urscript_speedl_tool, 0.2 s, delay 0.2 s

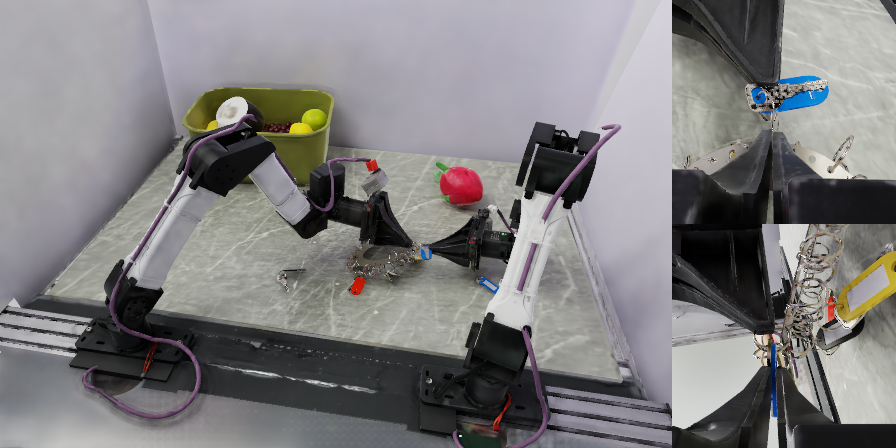R 205 632 716, -91 14 38, 11 99 -10, 4. L 144 624 727, 93 1 -36, -36 -11 -93, 2. Camera 705, 0 62 78, 100 0 0

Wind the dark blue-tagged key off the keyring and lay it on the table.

speedl(in_tool([-0.001, -0.004, 0.002, 0.00, 0.00, 0.00]), a=5) # right
rq_move(255) # right
speedl(in_tool([0.000, 0.000, 0.000, 0.00, 0.00, 0.00]), a=5) # left
rq_move(255) # left
